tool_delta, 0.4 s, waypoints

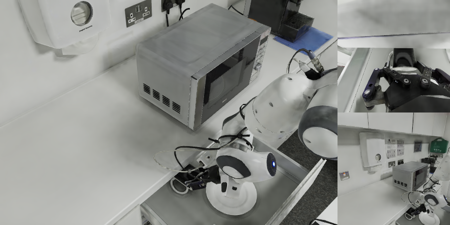R 94 992 645, -62 71 33, 61 18 77, 88. Camera 848, 0 71 70, 100 0 0

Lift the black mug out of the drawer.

R498504525499502503500
